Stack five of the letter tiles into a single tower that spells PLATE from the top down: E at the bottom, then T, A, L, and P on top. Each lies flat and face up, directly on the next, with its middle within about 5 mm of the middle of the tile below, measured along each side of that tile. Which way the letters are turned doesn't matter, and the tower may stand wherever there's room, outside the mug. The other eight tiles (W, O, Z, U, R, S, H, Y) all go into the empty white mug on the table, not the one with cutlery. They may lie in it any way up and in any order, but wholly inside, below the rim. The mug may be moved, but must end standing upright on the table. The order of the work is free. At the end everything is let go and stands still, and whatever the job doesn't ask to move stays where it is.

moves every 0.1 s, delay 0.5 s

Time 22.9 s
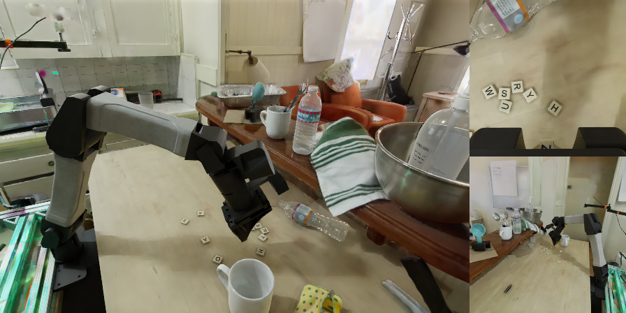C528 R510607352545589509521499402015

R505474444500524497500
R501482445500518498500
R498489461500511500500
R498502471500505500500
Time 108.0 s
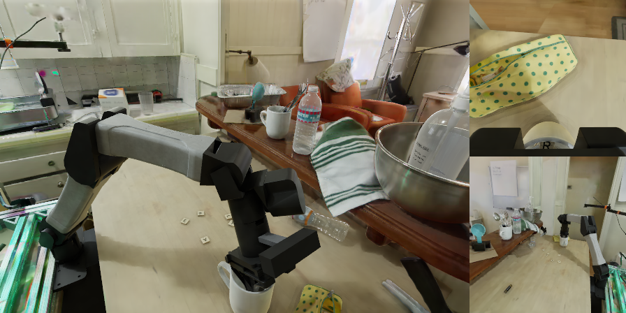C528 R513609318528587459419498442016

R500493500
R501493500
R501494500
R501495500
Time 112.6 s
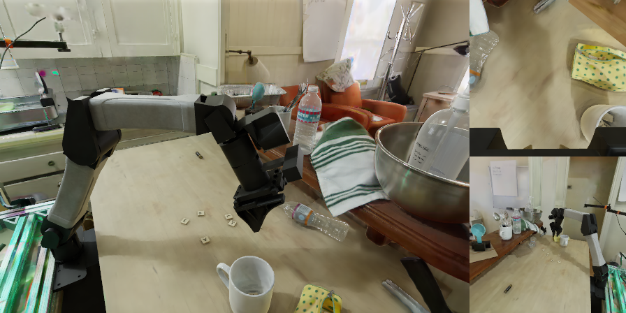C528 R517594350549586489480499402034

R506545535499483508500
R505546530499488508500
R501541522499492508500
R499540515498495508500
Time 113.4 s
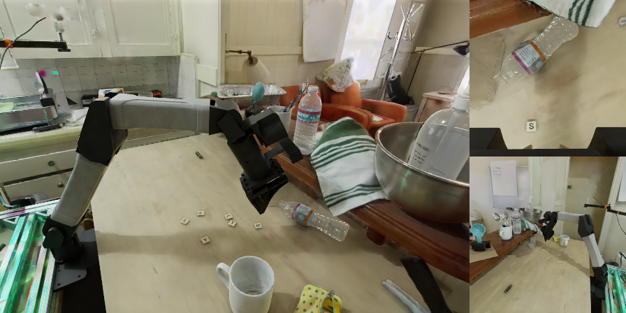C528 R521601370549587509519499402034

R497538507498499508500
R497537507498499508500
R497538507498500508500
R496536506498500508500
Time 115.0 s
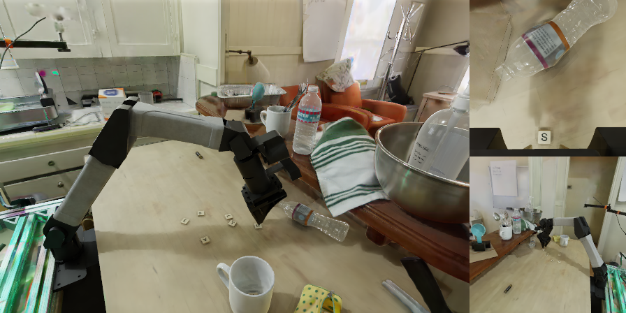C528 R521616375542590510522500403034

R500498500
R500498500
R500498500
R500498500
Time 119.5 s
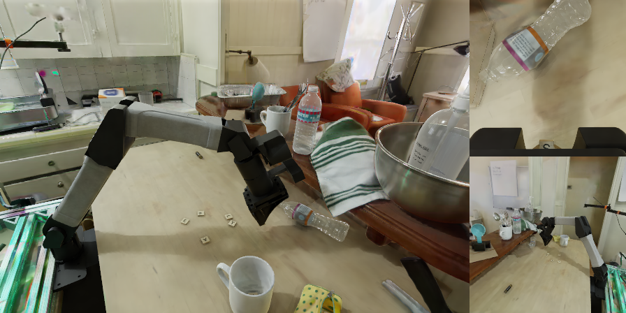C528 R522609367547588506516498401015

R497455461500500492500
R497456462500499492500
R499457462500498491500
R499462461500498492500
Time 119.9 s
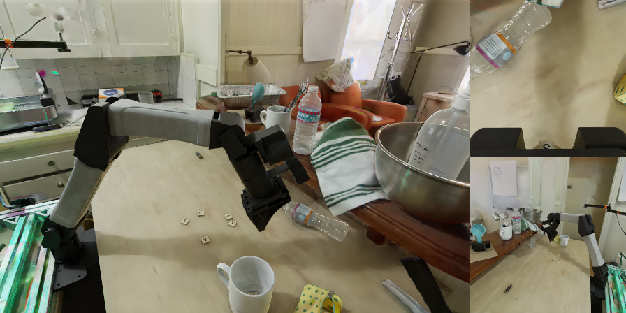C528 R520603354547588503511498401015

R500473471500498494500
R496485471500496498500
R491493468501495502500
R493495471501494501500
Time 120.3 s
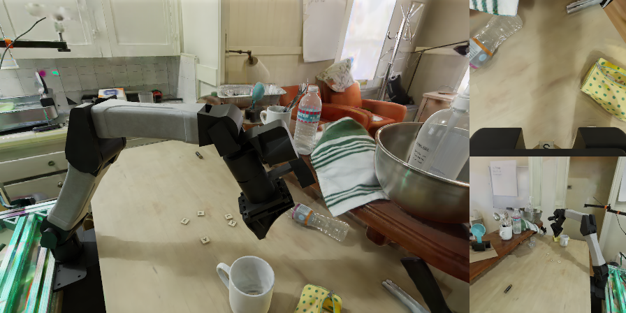C528 R518592339551586502507498400015

R495501471500495499500
R493508475500494499500
R496519486500494500500
R498525494500494500500
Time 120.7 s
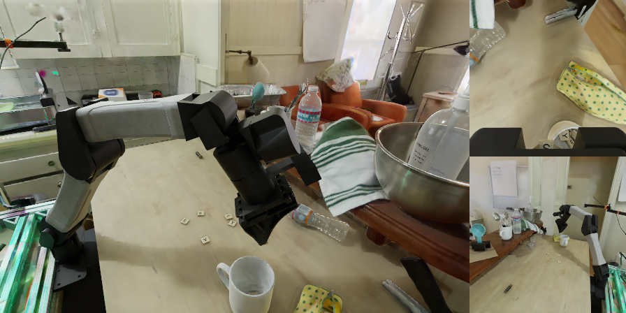C528 R516588330549587502507499400015

R499519499500495499500
R498505501499496497500
R499495500499497495500
R498490500499498494500
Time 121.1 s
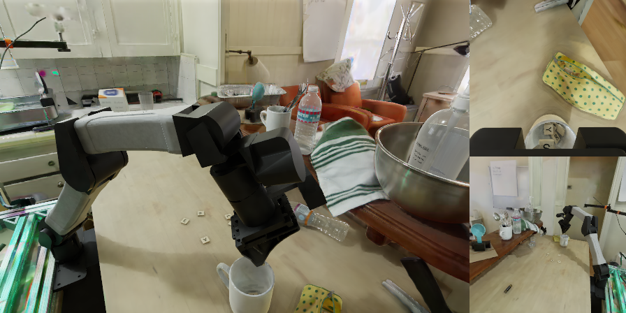C528 R515594321547588503508499400015

R498485499499498494500
R499482500499498494500
R499482499499498494500
R498485499499498495500
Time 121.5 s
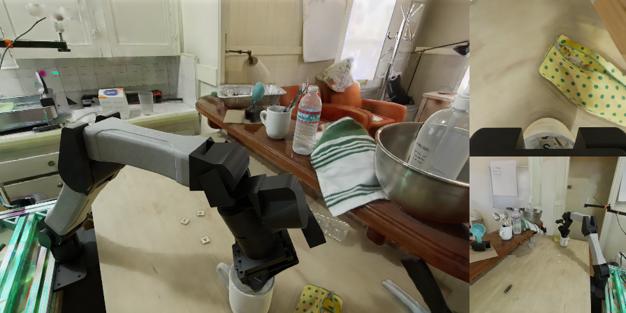C528 R515608321543590505510500401015

R498488499499498495500
R498490499499498496500
R497490500499498497500
R497490499
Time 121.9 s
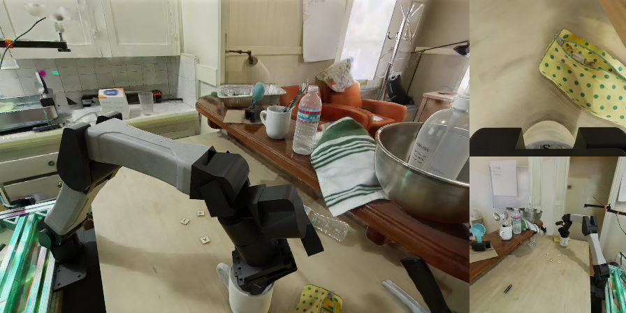C528 R515610321543590505511500401015

R496490499
R496490499
R496490499
R496490499
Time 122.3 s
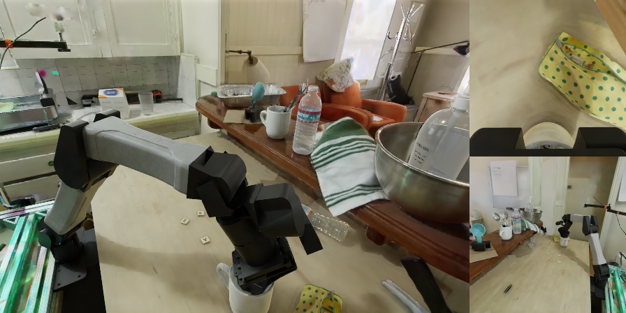C528 R515610321545589504511500401015

R497490499
R499490500
R500490501
R500491500
R500492500
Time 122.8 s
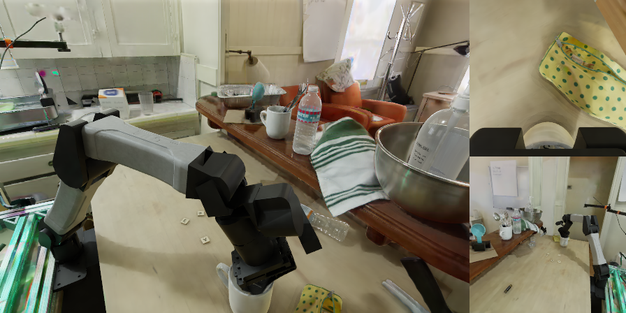C528 R515610321545589505511499401015

R500495500
R500498499
hold
hold
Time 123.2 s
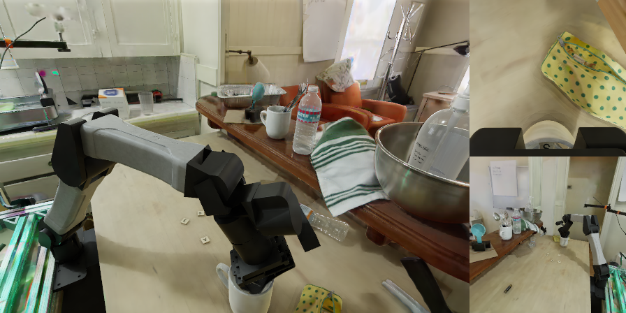C528 R515609321546589505513499401015

R500500499500501500514
R501500499500501500508
hold
R501500499500500500495
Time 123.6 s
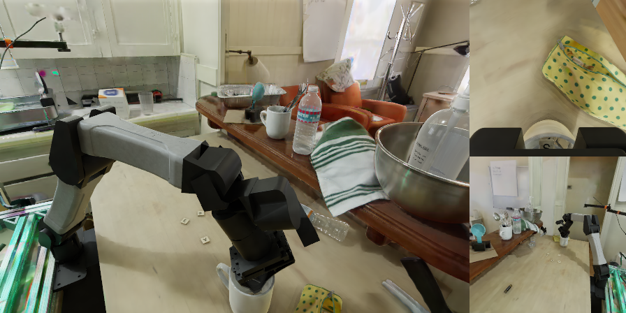C528 R515607321547588505513499401015

hold
hold
hold
hold
R501486500499500497500
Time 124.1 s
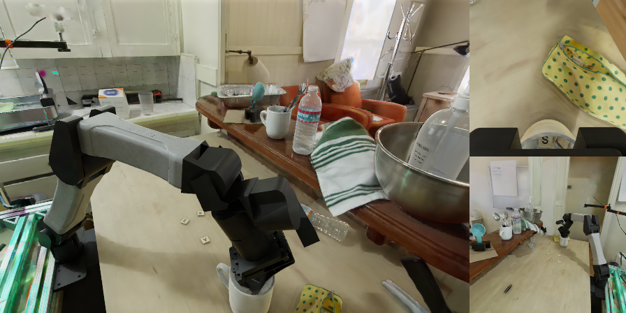C528 R514608321547588505513499401021

R501473500498500494500
R506460497497500492500
R511448494497501490500
R510443502497496491500
R504449511499491495500
R496476525501486500500
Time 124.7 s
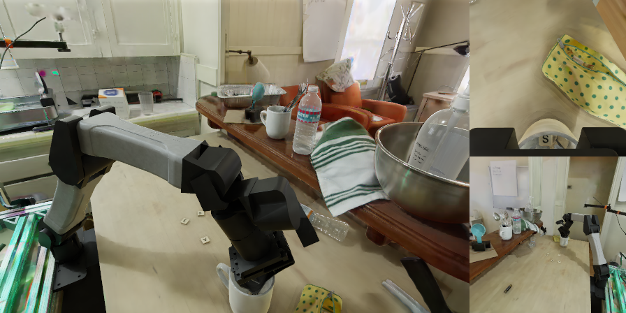C528 R514607321547588505513499401021

R496501533501482503500
R493518534502483508500
R491520542502480508512
R494518544501477504512
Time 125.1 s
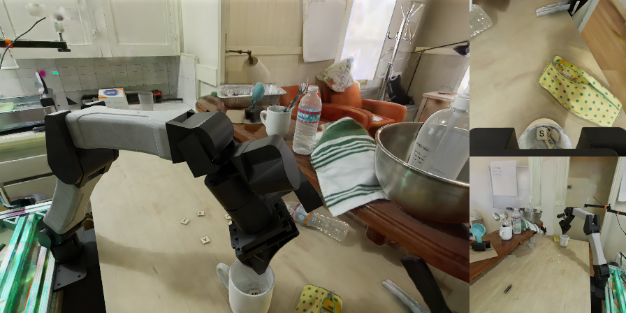C528 R514586321554584504514495401021

R495515533501482503506
R496510533500480501500
R496507534499479499500
R494510539499475499500
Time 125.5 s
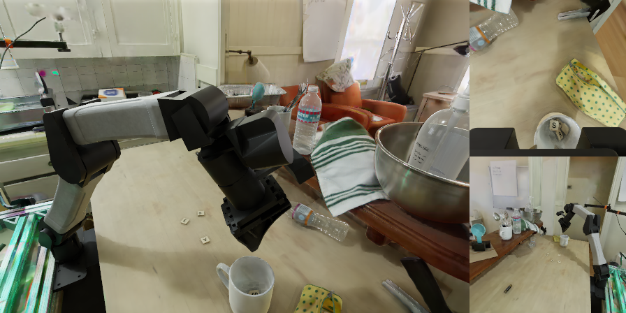C528 R512586329549586513528498404028

R495511543499473499500
R495513543499472500500
R495515541499472500500
R494517540499473500500
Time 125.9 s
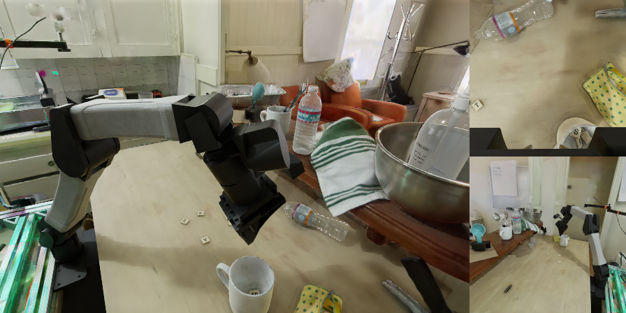C528 R509591338542588522545501411034

R492518539498473500500
R492518540498474500500
R492518541497474499500
R494521540497479498500
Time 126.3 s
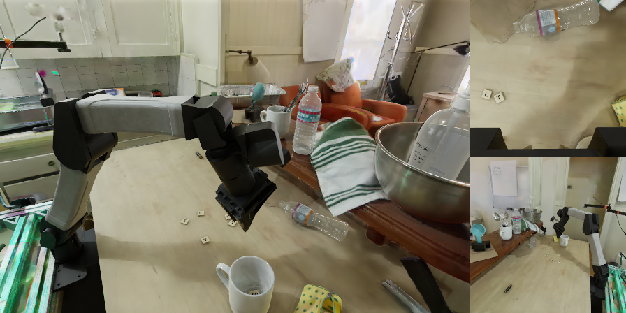C528 R508596352533588533569501428034

R495522536498484498500
R494521530498489499500
R494516522498492500500
R494515516498495501500
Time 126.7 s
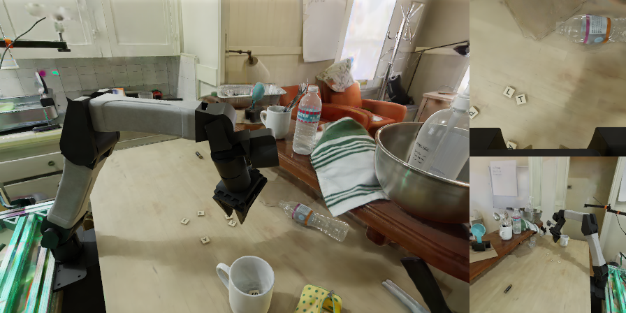C528 R505601362524589538583501445034

R496514512498497500500
R495514510497498500500
R494513509497499501500
R494510508
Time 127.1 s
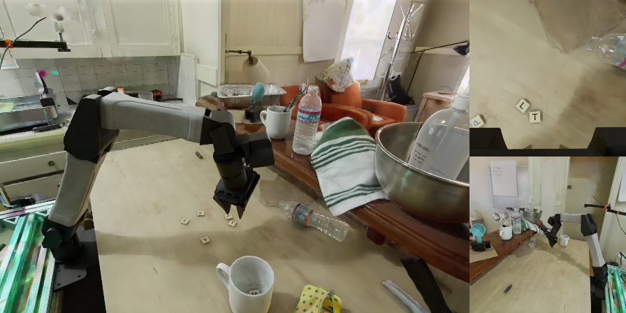C528 R504608372520589540590500456034

R495509507
R495510506
R495510507
R495508507
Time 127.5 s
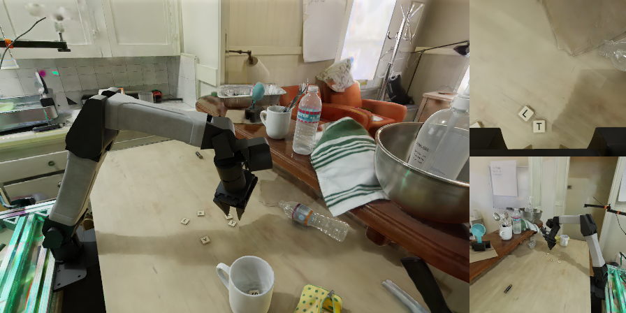C528 R504612375519590540591499458034

R495505506
R495503505
R495503504
R495503503
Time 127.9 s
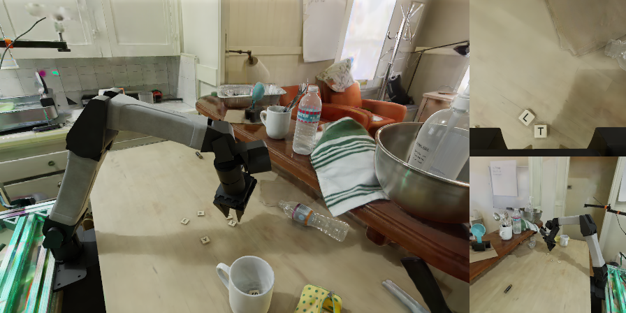C528 R504614376519590540591499458034

R496502503
R498501502
hold
hold
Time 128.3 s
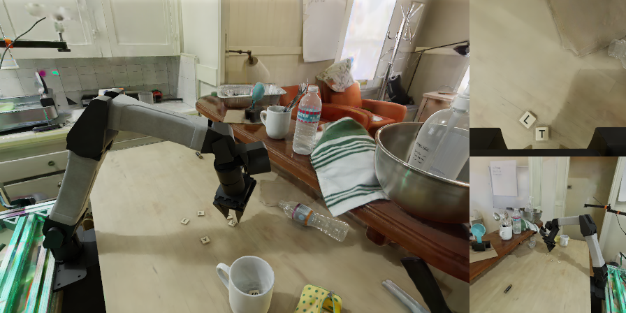C528 R504615376519590539591499458034

hold
hold
R501505501
R502508502500499500500
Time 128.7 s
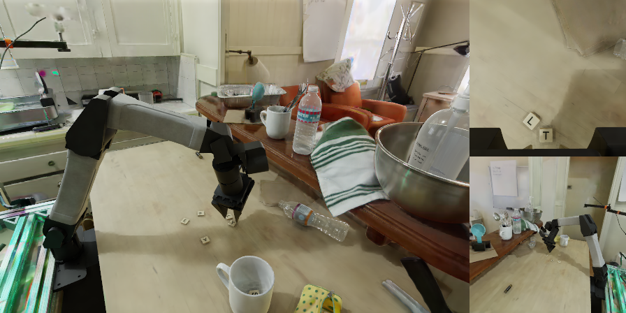C528 R503616377519591538591499459034

R502511502
R501512502
R500511501
R499513501
R500514501
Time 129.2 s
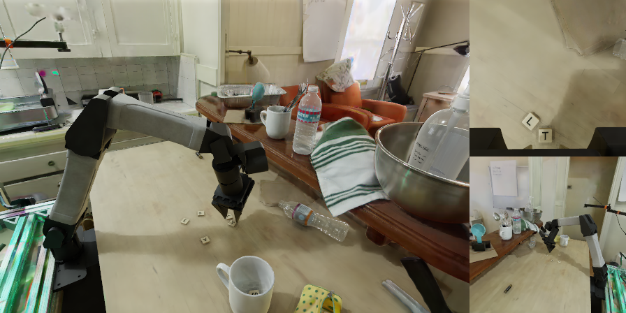C528 R503616377520590538591498459034

R499516501
R499515500500499503500
R498513500500499503500
R499512500500499503500
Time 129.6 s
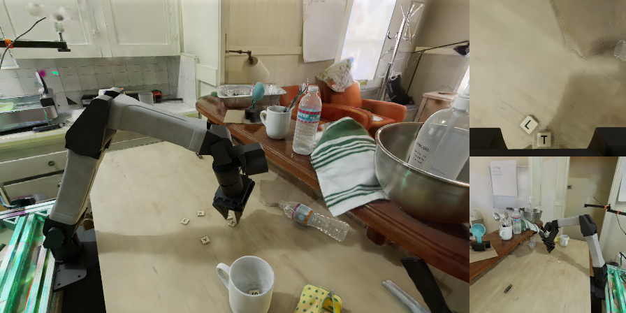C528 R504617378520590538591497459034

R499512500500499503500
R499511500500499503500
R499511500500499503500
R499511500500499503500
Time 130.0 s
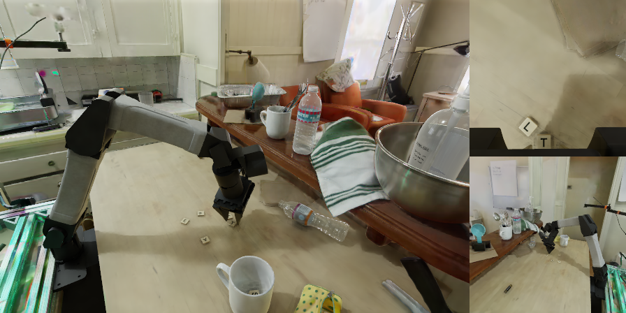C528 R504619378521590538591496459034

R499511500
R499509500
R500505500
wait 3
R501499500500500500476
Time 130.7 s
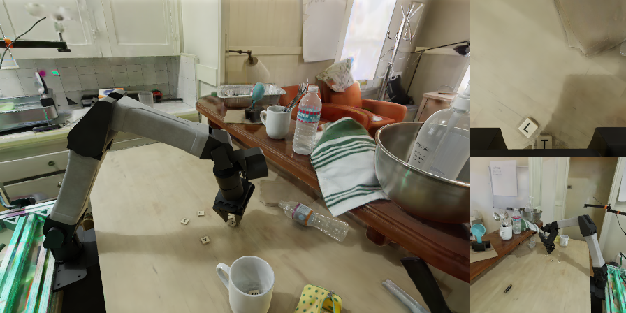C528 R504621378519591538591498459034

R500499500500500500476
R501499500500500499489
hold
hold
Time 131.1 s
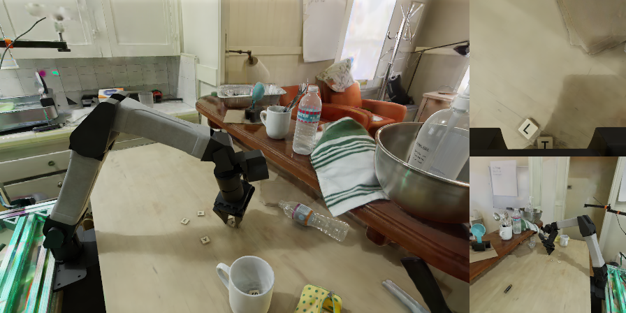C528 R503622378518591538591499460027

hold
R509483500500501494505
R516466501501501488500
R507456503501504489500
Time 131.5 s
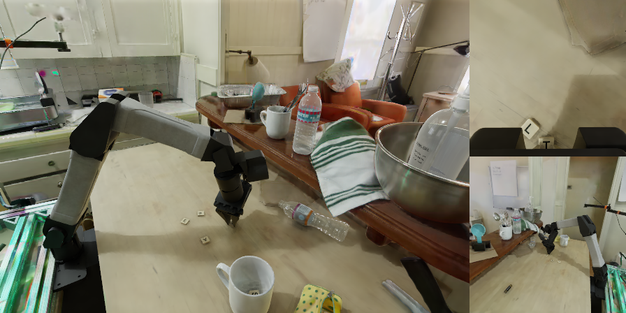C528 R503622378518591538592499460015

R495447504501507491500
R480449504501514495500
R470458504502520498500
R463477503502525502500
R461492501501528505500
R462500499501529506500
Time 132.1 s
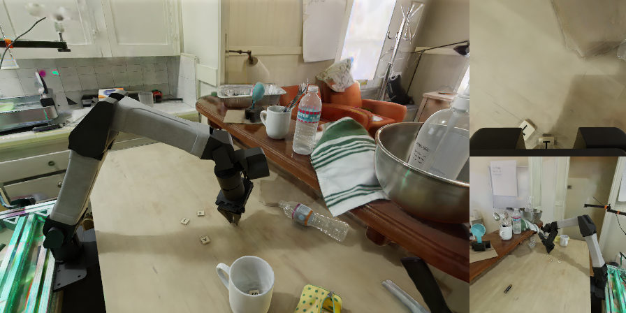C528 R504618378522590539591496458015

R464501499500529505500
R469495498501530502500
R473491497501531499500
R473489496501531498500
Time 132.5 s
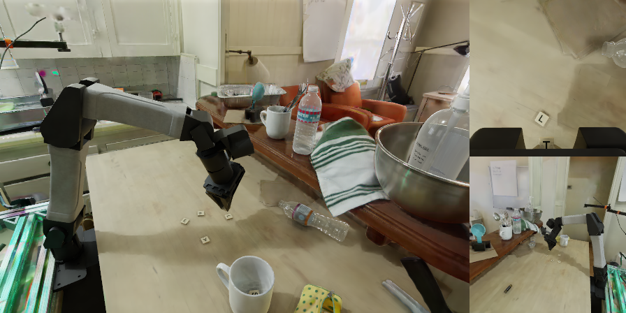C528 R495610379529589535582496442015

R472490496501531498500
R470493497501530498500
R471495498501527498500
R474496497501524498500
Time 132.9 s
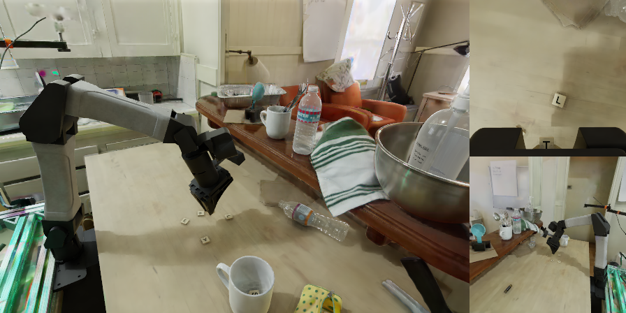C528 R485612379532591527564500423015

R484495497500518497500
R488497498500512497500
R489499499500507497500
R488501499500505498500
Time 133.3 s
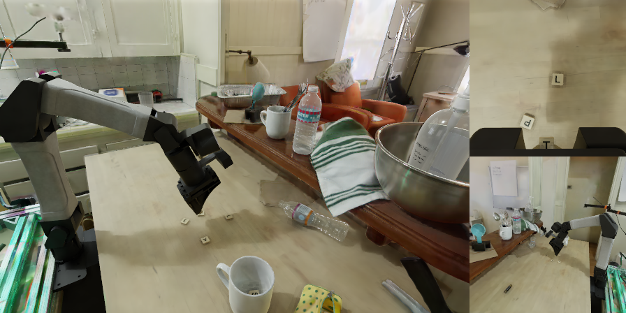C528 R476612378537591517542500409015

R489500499501503497500
R490499500501503497500
R490498500501502497500
R490498501501502497500
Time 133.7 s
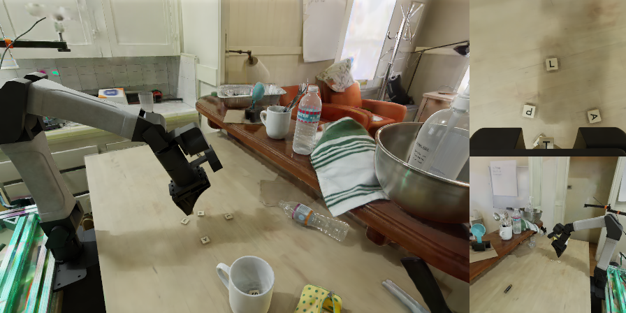C528 R471614378539591512530499405015

R492498500500502497500
R494496500500502497500
R496495500500502497500
R497494499501502497500
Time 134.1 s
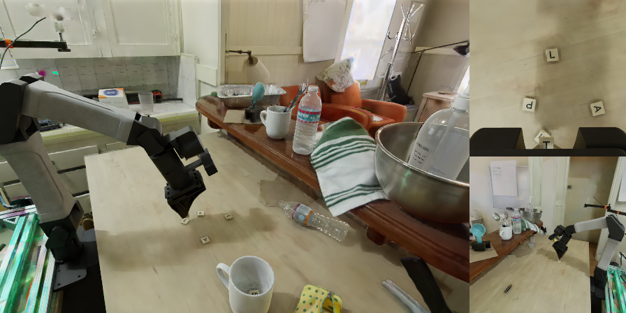C528 R469615378539591512529500404015

R497494499501502497500
R497494500501502497500
R498495500
R499498500
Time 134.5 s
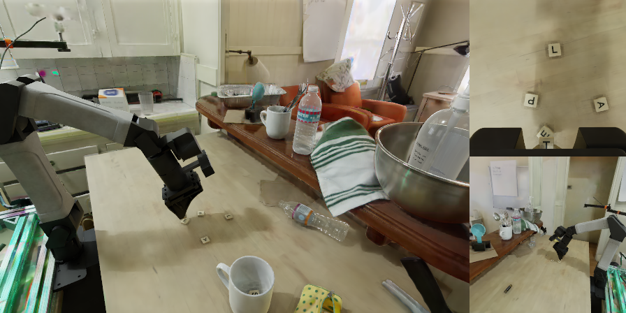C528 R467616378539591511529499404015

hold
hold
hold
hold
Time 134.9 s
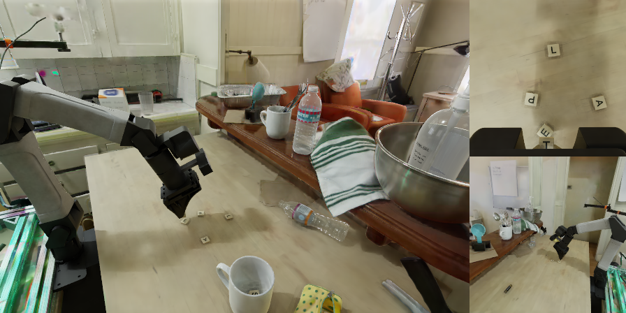C528 R467614378542590512528499404015

hold
R502504501
R504507502
R504509502
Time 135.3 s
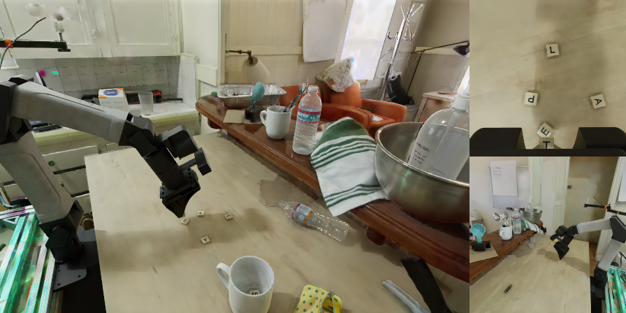C528 R467615378542590511527499404015

R503510502
R502513501499500503500
R500516500499500504500
R499519499499500504500
R498516499499500504500
R498513499499500504500
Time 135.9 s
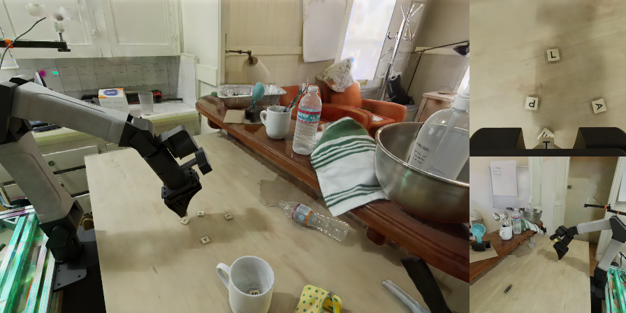C528 R469615379544589512527499404015

R499510499499500504500
R499509500499500504500
R499509500499500504500
R499508500499500503500
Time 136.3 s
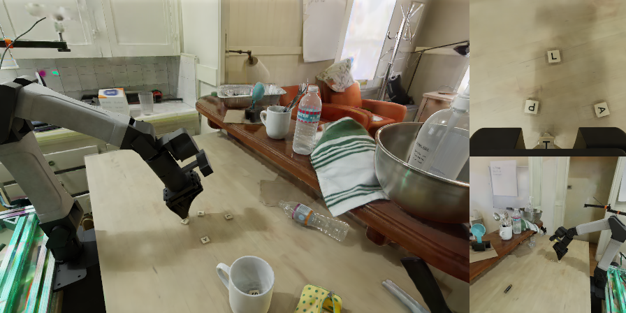C528 R469617379544589512528499404015

R500505500
R500502500
hold
hold
